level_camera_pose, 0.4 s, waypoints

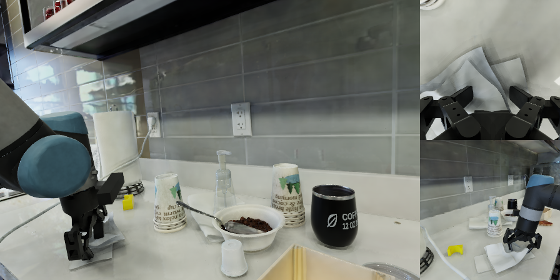R -282 274 503, -2 98 21, 6 21 -98, 59. Camera 288, -1 10 99, 100 7 0
R430568376498598521506521402059

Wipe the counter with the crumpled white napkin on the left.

R425569381498598520507521402060
